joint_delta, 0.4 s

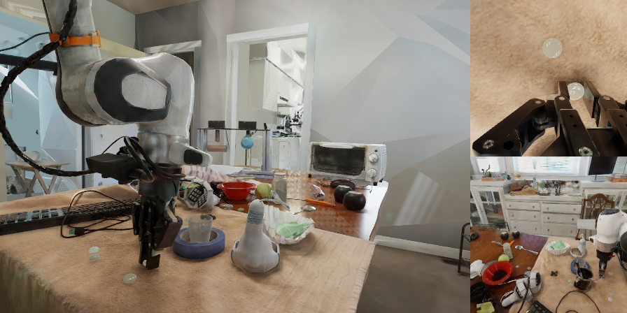R joints -7 8 10 -156 -6 157 4, 361 26 19, -12 -1 -99, -7 100 -1, 19. Camera 176 -395 244, 67 74 -9, 75 -67 3

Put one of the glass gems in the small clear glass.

R504418515562555391457481
